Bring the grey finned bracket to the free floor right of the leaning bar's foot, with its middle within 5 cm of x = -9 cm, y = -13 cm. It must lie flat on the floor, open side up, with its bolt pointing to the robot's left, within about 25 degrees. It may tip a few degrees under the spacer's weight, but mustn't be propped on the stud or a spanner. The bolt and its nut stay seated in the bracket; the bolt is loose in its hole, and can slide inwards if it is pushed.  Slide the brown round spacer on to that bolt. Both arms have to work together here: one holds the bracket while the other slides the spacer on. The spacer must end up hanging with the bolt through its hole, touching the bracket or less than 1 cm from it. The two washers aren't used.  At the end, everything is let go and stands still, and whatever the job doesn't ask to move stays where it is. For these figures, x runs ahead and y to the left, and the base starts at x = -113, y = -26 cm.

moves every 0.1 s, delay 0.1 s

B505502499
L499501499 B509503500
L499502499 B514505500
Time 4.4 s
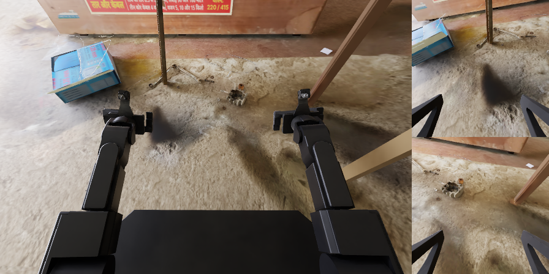C560 R578631345509552585599484499099e583609228 L439631344489551585599517503099e435609227

L499501499 B518506500
L499501499 B519507500
B520508500
B519508500
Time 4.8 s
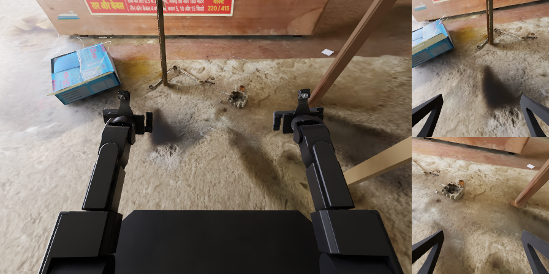C559 R574628354509552585599484500099e581606236 L436628352488551585598517504099e432605234

B519508499
B519508500
B519507500
B520507500
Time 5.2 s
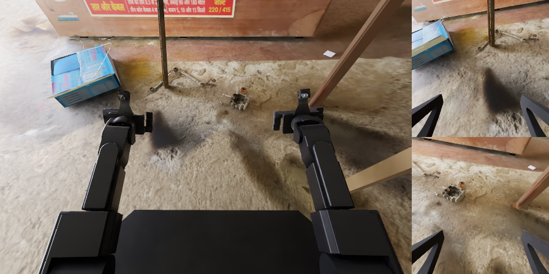C559 R575629353510552585599484498099e580607235 L436629354489551585599517502099e431607235

B520507500
B520508500
B520508500
B519508500
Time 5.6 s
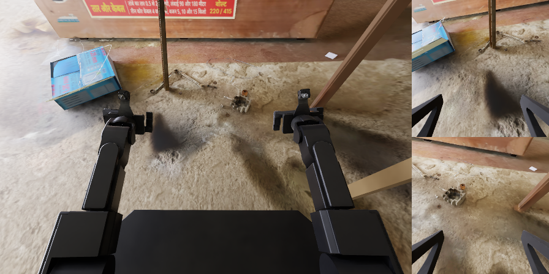C559 R577629353509552585599484500099e583607235 L438629352488551585599517503099e434607234

B519508500
B519507500
B519507500
B519507500
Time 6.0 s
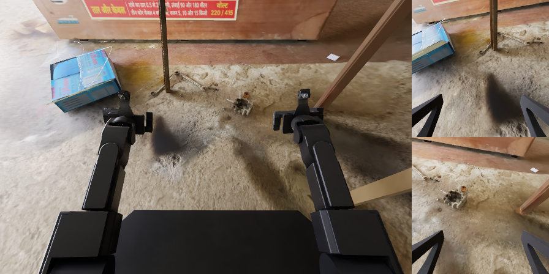C560 R576632349509552585599484499099e581610231 L437632349489551585599517503099e432610230

B519507500
B520508500
B520508500
B520508500
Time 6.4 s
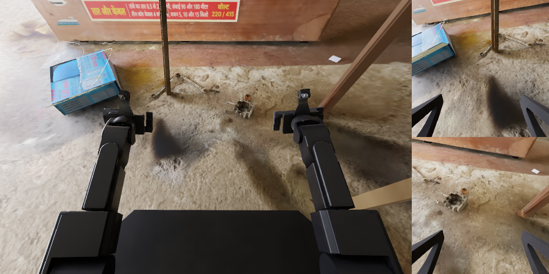C560 R574630351510552585599484498099e579608233 L436630351489551585599517502099e430608233

B520508500
B519507499
B519507500
B519507500
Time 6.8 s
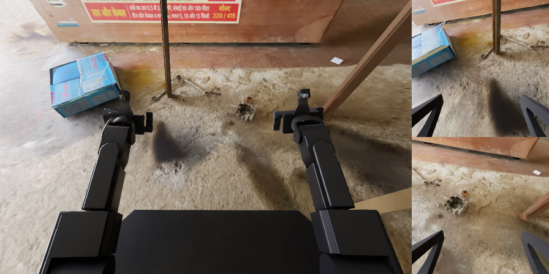C560 R573630351509552585599484499099e579608233 L434630351489551585599517503099e430607233

B519508500
B519508500
B519508500
B520508500
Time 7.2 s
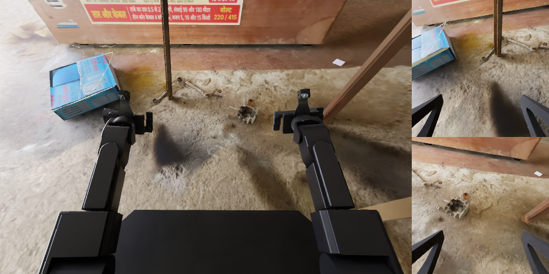C560 R575632354510552585599484498099e580610236 L437632355490551585599517502099e431609237

B520507500
B520507500
B520507500
B519508500
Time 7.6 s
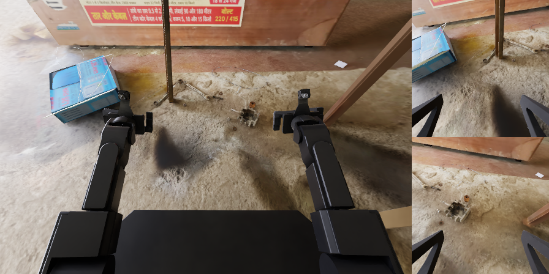C560 R574627348509552585599484499099e580605230 L436627348489551585599517503099e431605230

B519508500
B519508500
B519508500
B519507500
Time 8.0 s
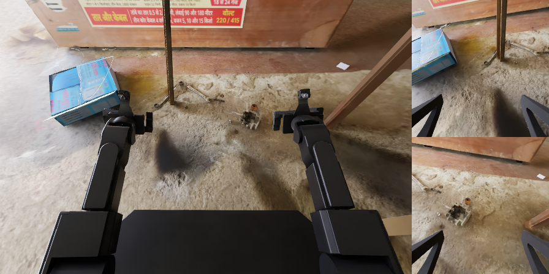C559 R576629355509552585599484499099e582607237 L438629354488551585599517503099e433607236

B519507500
B520507500
B520507499
B520508500
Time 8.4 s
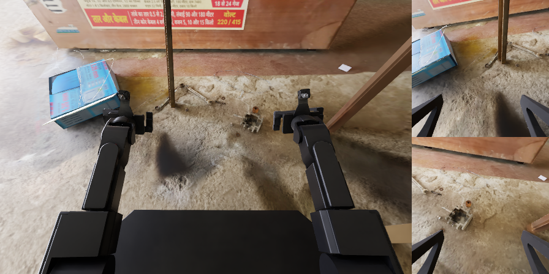C560 R570625350509552585599484499099e576603232 L432625349488551585599517503099e427603231

B520508500
B519508500
B519508500
B519507500
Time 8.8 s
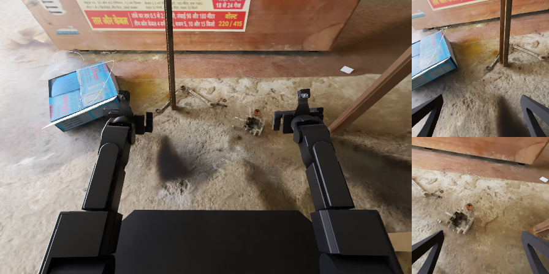C559 R575624350509552585599484499099e581602232 L437624350489551585599517503099e432602231

B519507499
B519507499
B519508500
B519508500
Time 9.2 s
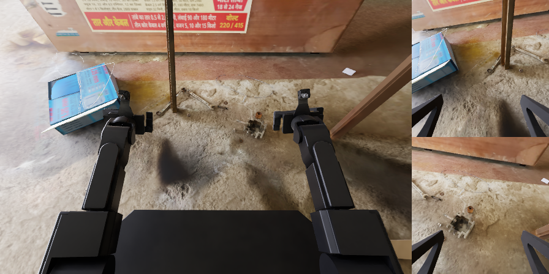C559 R573628352510552585599484498099e577606234 L434628352489551585599517502099e429606234

B520508500
B520508500
B520507500
B520507500
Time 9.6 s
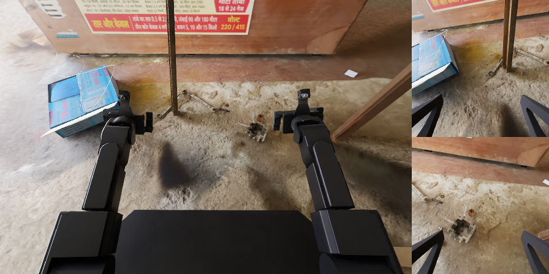C559 R573627354508552585599484500099e580605236 L435627352488551585598517504099e432605234

B519507500
B519507500
B519508500
B519508500
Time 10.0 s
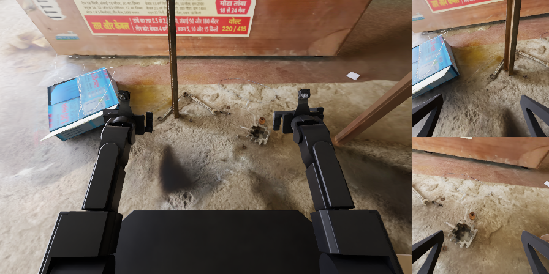C560 R571630353509552585599484500099e577609235 L432631351488551585599517503099e428608233

B519508500
B520508499
B520507499
B520507500
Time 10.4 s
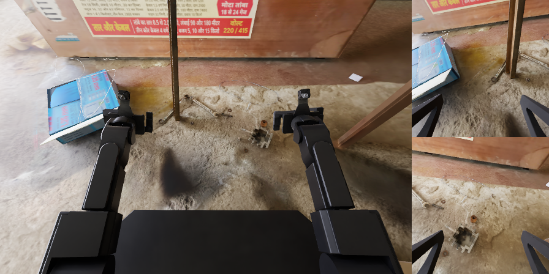C560 R575630351510552585599484498099e580608233 L436630351489551585599517502099e431608233

B519507500
B519508500
B519508500
B519508500
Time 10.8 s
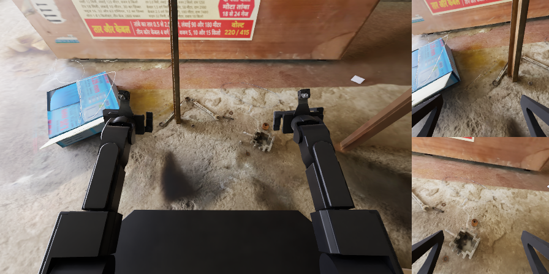C560 R577630355509552585599484499099e583608237 L439630354489551585599517503099e434608236

B519508499
B520507500
B520507500
B520507499
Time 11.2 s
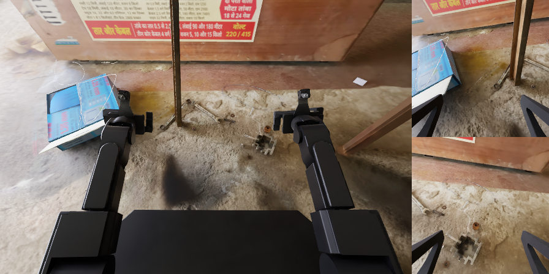C559 R574628348509552585599484499099e579606230 L435628348489551585599517503099e431606230

B520507500
B519508500
B519508500
B519508500
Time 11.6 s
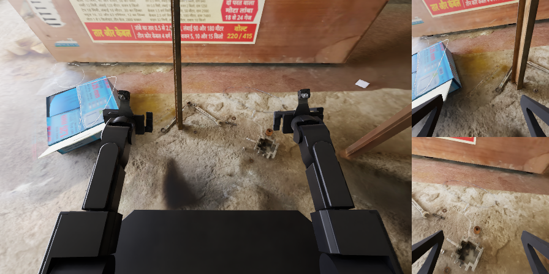C559 R575625350509552585599484499099e581603232 L436625350489551585599517503099e432603231

B519508500
B519507499
B519507500
B519507500
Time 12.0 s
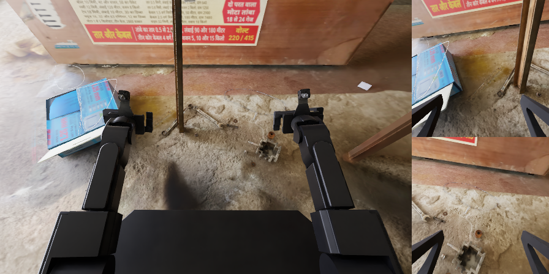C560 R574629352509552585599484500099e581607234 L436629351488551585598517504099e432607232

B520508500
B520508500
B520508500
B520508499
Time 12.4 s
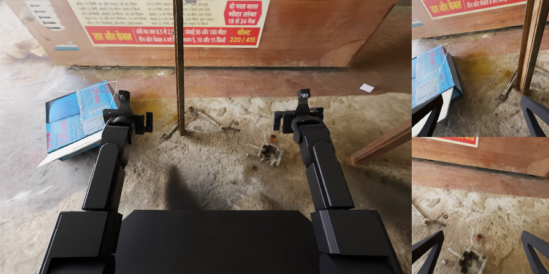C560 R573631349509552585599484499099e578609231 L434631348489551585599517503099e430609230

B519507499
B519507500
B519507500
B519507500
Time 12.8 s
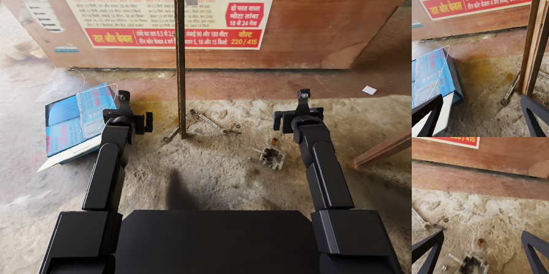C560 R575634354510552585599484499099e581612236 L437634354489551585599517503099e432612236

B519508500
B519508499
B519508500
B520508500
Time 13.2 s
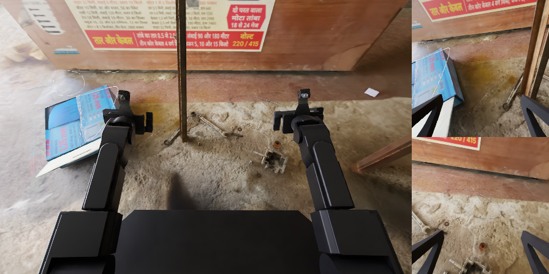C561 R578631350509552585599484499099e584609232 L440631349489551585599517503099e436609231

B520507499
B520507500
B520507500
B519508500
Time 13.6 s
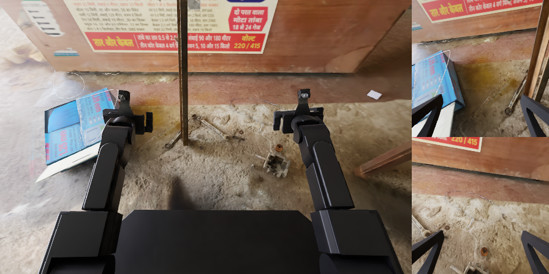C560 R573629351510552585599484499099e578607233 L435629351489551585599517503099e430607232

B519508500
B519508500
B519508500
B519507500
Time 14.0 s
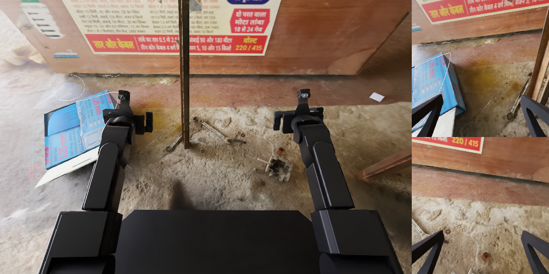C560 R576630351509552585599484499099e582608233 L438630350489551585599517503099e433608232

B519507499
B520507500
B520508500
B520508500
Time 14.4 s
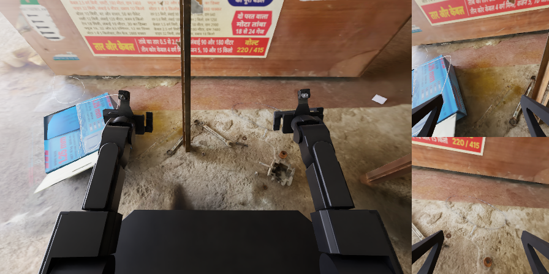C559 R576627357510552585599484499099e581605239 L438627357489551585599517503099e433604239

B520508500
B519508500
B519507500
B519507499
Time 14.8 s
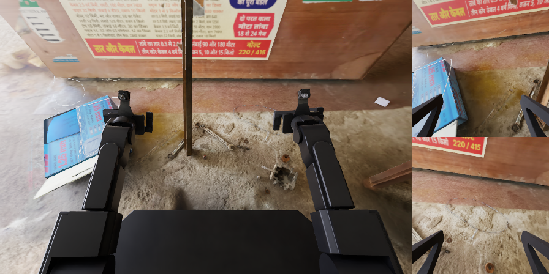C560 R571628356508552585599484500099e578606238 L433628353488551585598517504099e430606235

B519507499
B519507500
B519508500
B515506500
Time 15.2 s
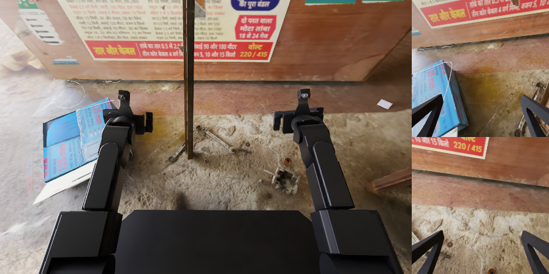C560 R575629350510552585599484499099e580607232 L437629351489551585599517502099e432607232

B510505500
B506503500
hold
hold
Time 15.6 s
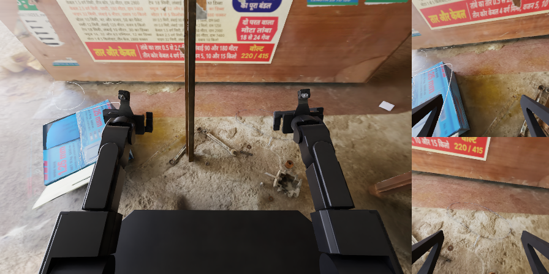C559 R573630351509552585599484499099e579608233 L435630351489551585599517503099e430608232

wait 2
R503506497498501501493 L502500498498499498500
R505512493495503502493 L505500496497499495500
R510523488491505504489 L510499493496498491500
R514532483489507505493 L513496491495496489500
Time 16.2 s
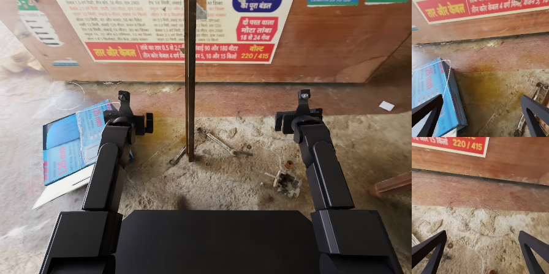C559 R574632350510556582599486497089e578608233 L436631349490557582599512504099e431608232

R511531484490506504500 L512494492496497491500
R508534482489506505492 L512495491496497491494
R509536481488507506492 L510497489494496489494
R509535482489507506500 L513497490495497489500
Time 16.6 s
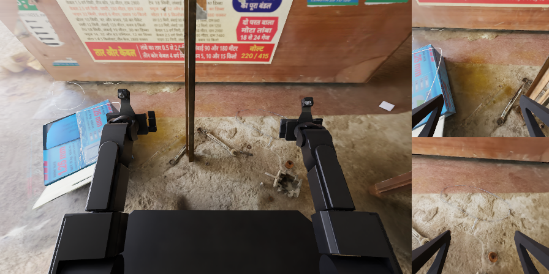C559 R579643344514568572599490491077e578608231 L440631345496565576600498508093e435609232

R510536480489507506493 L513496490495497490500
R510538479487507506493 L512497488494496489500
R509536480488506505500 L512497490495497490500
R509535481489507506493 L512497490495497489500
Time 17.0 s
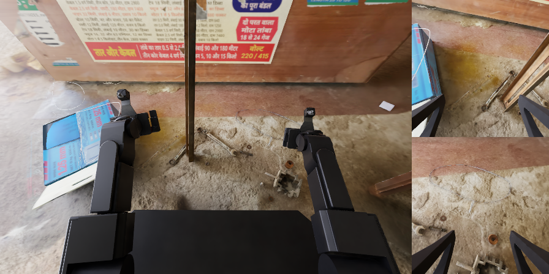C559 R584655338515578561598494484070e577608231 L445631342502572569598485512093e440610231

R510535481488508506493 L512498489494496488500
R510533483488507505500 L511496490495496490500
R508532485489506506493 L513496490495496490494
R510530487489507506493 L513496490494496489494
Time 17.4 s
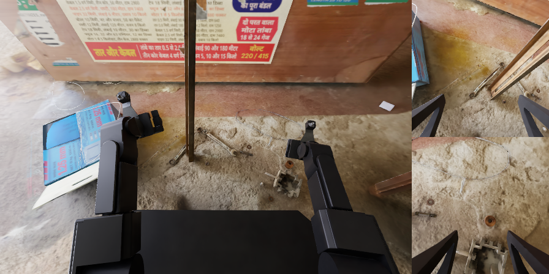C559 R588668330514588546597497476060e577608232 L450631337510578562594473519091e445611231

R512528486490507505500 L513496491495497489500e502500500
R512531488491506504500 L513495491495496489500e500500501
R512535490491506504500 L514496489493498489500
R511528493492505503500 L512495492495498491500
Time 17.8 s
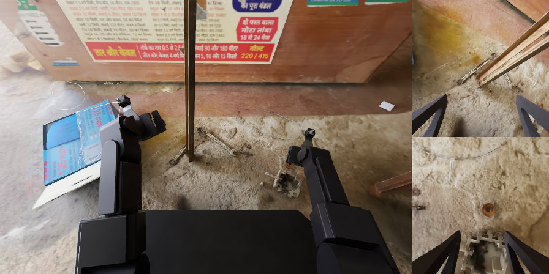C559 R590680326511593534595500469055e578608236 L455631332521582553587459528088e447611231

R512527498495503501500 L512495492495497490495
R512528503498502500500 L515495490494496488495e498500501
R510524500497502501500 L510495494496496491500e490499501
R507517499497502501500 L511495492495500493500
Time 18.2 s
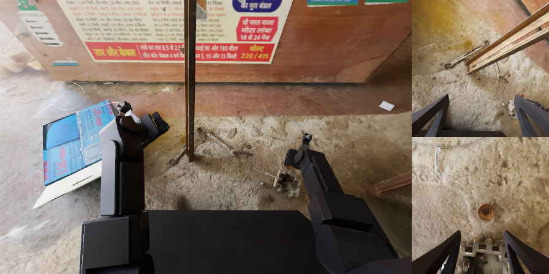C559 R592689327511595531594500467055e579606244 L460631329531583547579450536083e449611231

R507513499 L511496490493498490500
R507510500 L511495494496497491500
R507504500 L511495495497497491500e487499500
R507501499 L509496494497498492500e479498501
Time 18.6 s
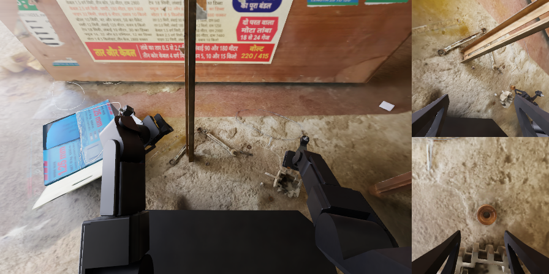C559 R592693327511595530594500466055e579605248 L466631325543581541567442545083e447611231

R506500500 L502497495498501499500
R506500500 L503497495497499496500
R506499500 L506497495498499495500e486498501
R505498501 L506497496498498495500e483497501
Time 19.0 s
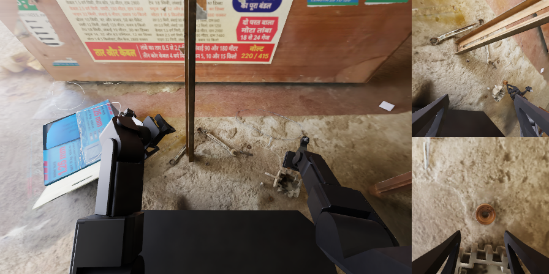C559 R593693326511595529594500466055e579605248 L468630324547579538562439549083e443610232

R503499502 L503498494498501499500
R500499502 L502498496
L503498497e491498500
L503499498e491498500
